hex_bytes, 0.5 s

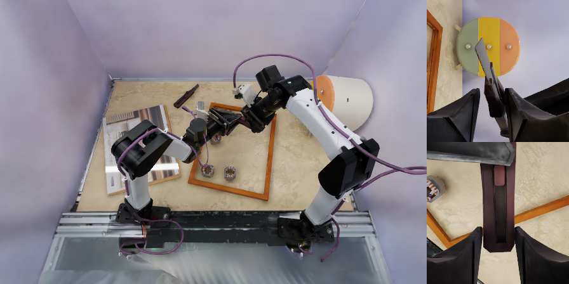R 163 656 433, -32 92 23, 60 1 80, 36. L 96 679 484, 69 3 72, 4 -100 0, 28. Camera 856, 0 88 48, 100 0 0

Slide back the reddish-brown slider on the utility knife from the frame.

7EF80D7F8800800800FFF6E97D883E7FB814803AED
